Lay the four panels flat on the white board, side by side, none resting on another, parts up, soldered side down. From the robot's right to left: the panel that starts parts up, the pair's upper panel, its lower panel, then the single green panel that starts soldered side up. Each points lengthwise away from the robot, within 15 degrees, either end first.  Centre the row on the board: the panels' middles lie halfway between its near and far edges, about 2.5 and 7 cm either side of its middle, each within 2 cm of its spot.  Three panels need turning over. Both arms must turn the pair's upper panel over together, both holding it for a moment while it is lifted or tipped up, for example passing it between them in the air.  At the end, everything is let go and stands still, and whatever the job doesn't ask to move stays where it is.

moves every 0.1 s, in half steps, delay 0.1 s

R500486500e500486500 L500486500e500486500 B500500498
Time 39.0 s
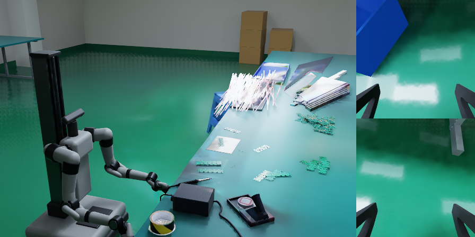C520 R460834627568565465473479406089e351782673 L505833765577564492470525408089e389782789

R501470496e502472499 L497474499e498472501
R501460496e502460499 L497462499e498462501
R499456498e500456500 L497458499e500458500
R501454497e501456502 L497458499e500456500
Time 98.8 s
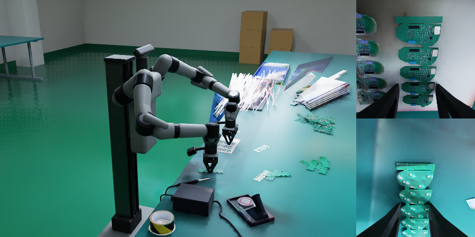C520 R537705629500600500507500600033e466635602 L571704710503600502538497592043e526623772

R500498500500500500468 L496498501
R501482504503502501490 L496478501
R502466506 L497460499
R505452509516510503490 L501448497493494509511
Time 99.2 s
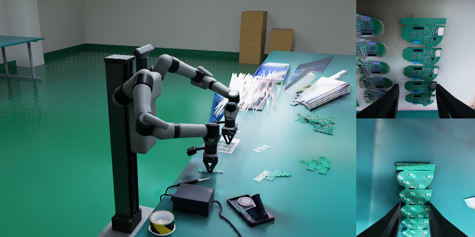C520 R537704630499600502507498600033e466634602 L570702709502600500539499592043e526622772

R506450513527518505490e502454495 L500448500485488518511
R505456513530522509490e503458497 L499460504480484522507
R507456521532520508490 L500462500476482523500
R509456526534520507490 L499464496475482526500
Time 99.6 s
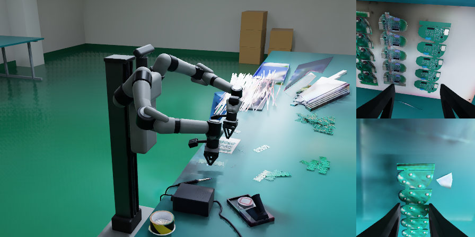C520 R538695634496597522519479596033e467627602 L568694707489599488531515594053e526619773

R508462529532520508490 L498466494475484526500
R507464533532520508490 L497466491476484523500
R509464533532520508490 L495464487474484524500
R509466531532520508490 L494464487475484526500
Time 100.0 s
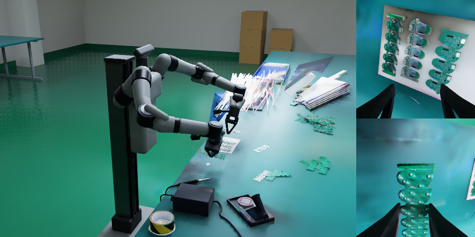C520 R540687641495589546533458585033e468625602 L567688705473591468514537592053e526618773

R509468531533520510490 L494468489477484525500
R509468533533520510490 L491468486477484525500
R510470535533520510490 L488470485475484526500
R511470537535520509490 L490472484475484526500
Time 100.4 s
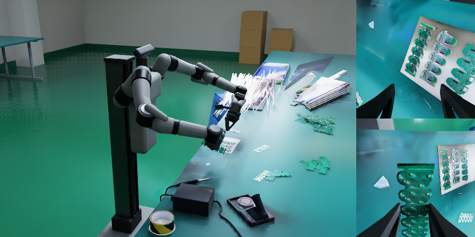C520 R542680649498574567546441567033e467625602 L566681702463577448495554584053e526618773

R509474537533520510490 L490472484475482526500
R505480539534520512490 L487480486476482527500
R505478540535520509490 L487480486476484527500
R507478540535520509490 L490480482477484525500
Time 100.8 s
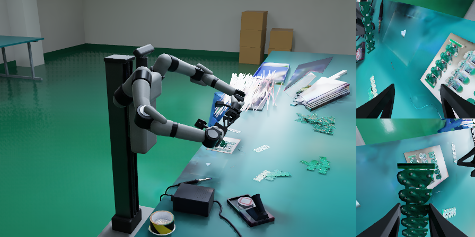C520 R545674656505556583557430543033e466627601 L563675697457558430475566571053e525620774

R507478538534520512490 L489480481477484525500e489522517
R507480540534520512490 L487482481476482527500e488524519
R507480540535518509490 L487488481476482529500
R507482540536518511490 L488488479478482527500
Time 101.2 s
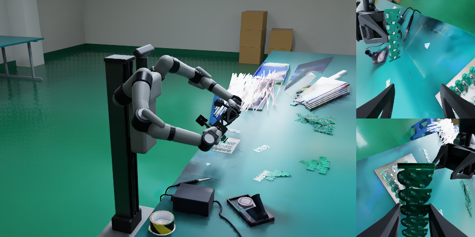C520 R547668664515534593565426517033e463630601 L561670693457535417455572553053e524624776

R507484540532518512490 L488490477479484526500
R505490526520512508490 L493494486487490517500
R504492518516510505490 L497498491490490514500
R507492519519510506490 L498494488488490515500
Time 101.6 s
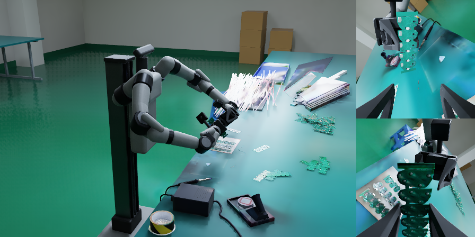C520 R549665671523517596570428496033e462634601 L559668689461517410441571539053e522628777

R503494522517510507490 L494498487490492514500
R502496518513508506490 L494502489492492513500
R500496513510504503490 L497498491494494508500
R504498511510504503490 L497500491496496508500
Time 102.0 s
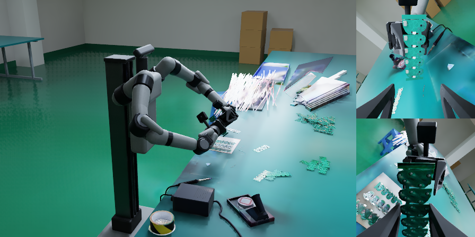C520 R550664674528508596571431485033e461636602 L558667686465507407433568530053e521630778

R505498515510506505490 L496500489496496508500
R504496518513506506490 L495500487494494508500e493516504
R501496516512506504490 L495500487494496508500e493516504
R501500510506504504490 L497502492498498505500
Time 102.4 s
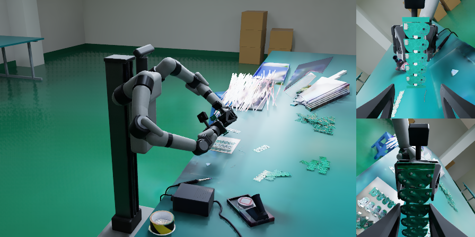C520 R551663676532501595571434477033e461638602 L556667684467501406429566526053e521632778

R500500506 L499504498
R499500503 L503502501
R497500503
hold
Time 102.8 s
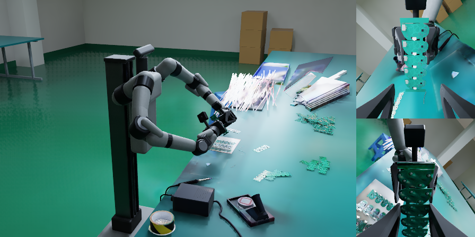C520 R551663677533500594572435475033e461639602 L556667684467500406429565525053e521633778

hold
hold
hold
hold
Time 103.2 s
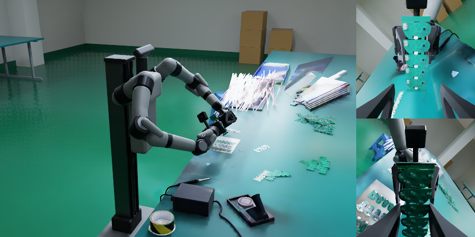C520 R551663677533500594572435475033e461639602 L556667684467500405428565525053e521633778

L495496485
L488496470
L483494463
L485492463
L490494470
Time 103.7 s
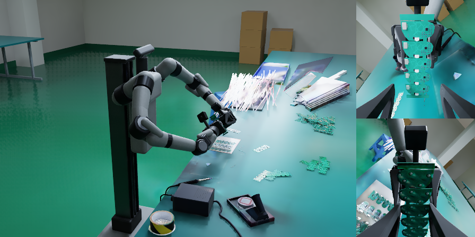C520 R551663677533500594572436475033e461639602 L555668679469501405428565524053e521634778

L490494478
L494494487
L495494491
L498496494498502501460
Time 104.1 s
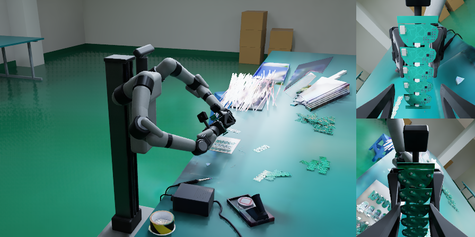C520 R551663677533500594572436475033e461639602 L554668675469501405428565524053e521634777

L496494495498502501460
L497496497500502500460
L497494499500502500468
L497494499500502500468
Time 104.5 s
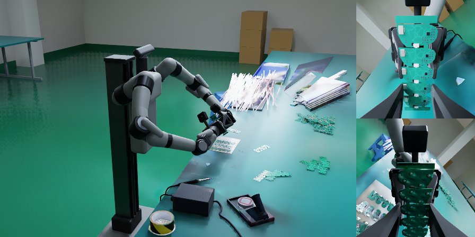C520 R551663677533500594572436474033e461639602 L554668675468500405428565525032e521635776

L497494499499502498468
R500498500500500500517 L499496498
R500498500500500500517 L497496499
R500498500500500500515 L497496499
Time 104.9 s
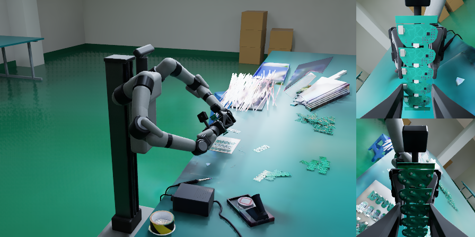C520 R551663677533500594572436474039e461639602 L554668675468500405428565525032e522635776

hold
hold
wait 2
R495498485 L507500521
R490498470 L513500538502502499490
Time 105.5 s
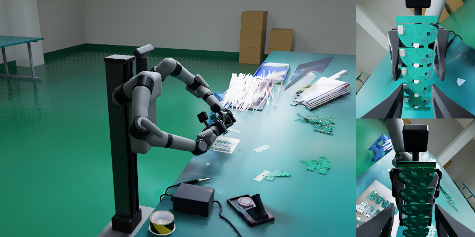C520 R551663677533500594572436474048e460638602 L553667675467500406428565525032e522634776

R482498447 L518502540511506490490
R478498431 L518504540521510480490
R486502448 L515494525515506482490
R489498455 L515494525515508482490
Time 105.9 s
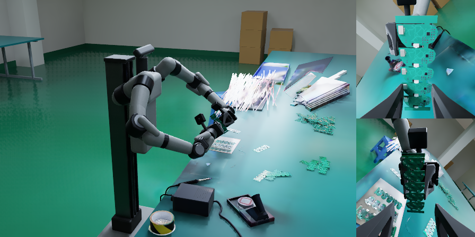C520 R547664668532500595573436475048e457636601 L555668682462511408435568535032e522631777

R486496454 L516502533520512478490
R493496467 L520502540525514474490
R500500481 L521498537524514473490
R499496496 L519500538524514473490
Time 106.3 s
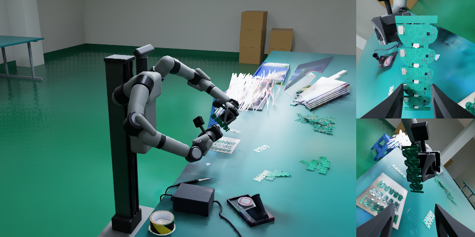C520 R545664661533500594573436475048e455634600 L558669688456530415450570551032e523626777

R499494498 L519502538525514474490
R499494498 L519502538525514474490
R501496497 L521502537522516473490e503486501
R501496497 L519504536522516473490e503490501
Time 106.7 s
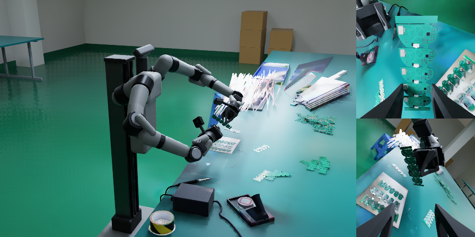C520 R545664661533501594573436475048e455634600 L561670695455553428471567568032e524620777

R500496500 L517510537523514475490
R500496500 L512518536526514476490
L517514537524514477490
L520506533522516473490
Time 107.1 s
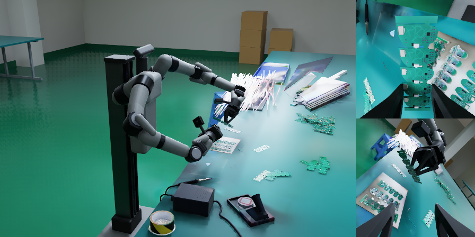C520 R545664661533500594573436475048e455634600 L564673703459572444490558581032e524618776

L520510533522514473490
L517516530523514475490
L514518529523516475490
L514518527523516475490
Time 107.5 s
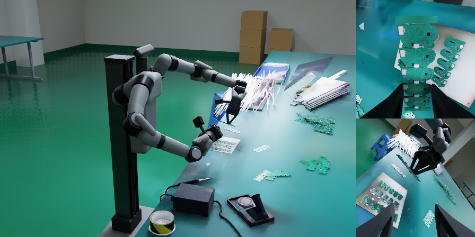C520 R545664661533500594573436475048e455634599 L568677710469587462509543590032e524616776

L513520525523516475490
L512526528525516474490
L512528528524514477490
L510534524524512477490
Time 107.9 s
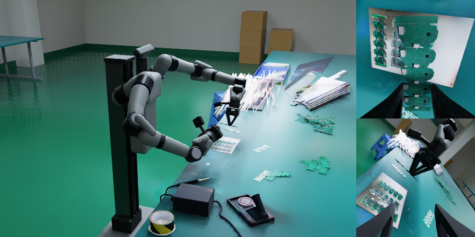C520 R545664661533500594573436475048e455634599 L571681715483597481528523593032e524616777

L512534521523512475490
L507542519519510481490
L507548519514506487490
L505544515510502492490
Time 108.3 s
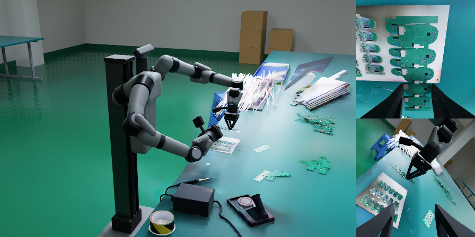C520 R545664661533500594573436475048e455634599 L573688719499600497540503592032e523620778

L501534504
L502526499
L499524496
L497522492
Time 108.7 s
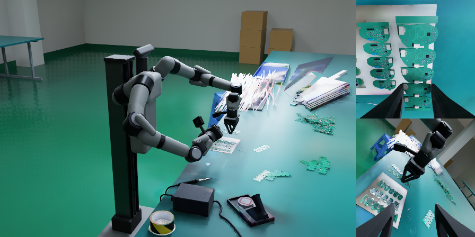C520 R545664661533500594573436475048e455634599 L574695723502600502540497592032e523624779

L497516492
L500514494
L501516496
L498516494
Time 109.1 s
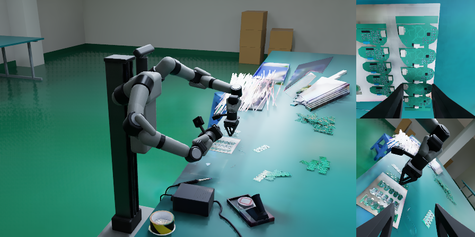C520 R545664661533500594573436475048e455634599 L574698723502600502540498592032e523627779

L497514497
L499506496
L499502496
L499500496
